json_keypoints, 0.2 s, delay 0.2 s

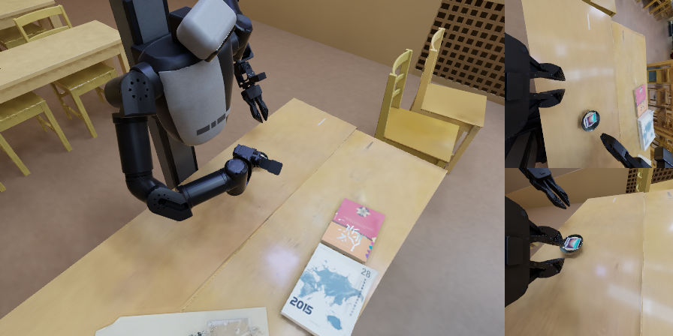R 148 137 69, -30 53 -79, 18 -79 -59, 30. L 14 380 91, 60 -10 -79, -17 -99 0, 20. Camera 720 -579 1017, -43 53 -73, 78 63 0
{"right": {"points": [184.2, 73.2, 163.8, 143.4, 156.5, 83.7, 152.1, 117.3, 54.0]}, "left": {"points": [-58.8, 392.5, 186.3, 10.2, 360.2, 91.5, 17.1, 400.0, 91.5]}}

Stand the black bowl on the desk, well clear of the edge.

{"right": {"points": [183.8, 74.1, 165.0, 142.7, 157.8, 85.4, 151.6, 118.5, 55.3]}, "left": {"points": [-58.9, 392.6, 186.4, 10.1, 360.5, 91.5, 17.0, 399.8, 91.5]}}
